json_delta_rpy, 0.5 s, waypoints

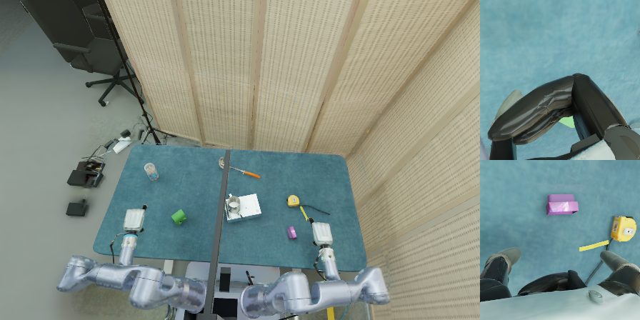R 320 -378 132, 25 23 -94, 92 24 30, 95, tips -10 75 130, -26 159 134, -26 76 91, -40 74 78, -56 68 70. L 318 433 143, 36 -8 -93, 93 3 36, 91, tips -1 72 132, 12 156 140, 25 76 98, 36 77 77, 51 74 68. Camera -89 -42 1340, 55 2 -84, 7 -100 2

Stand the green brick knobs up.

{"left": {"position": {"x": 16.9, "y": -82.7, "z": -28.1}, "rotation": {"roll": 26.2, "pitch": 4.3, "yaw": -14.6}, "grip": 0.90}}
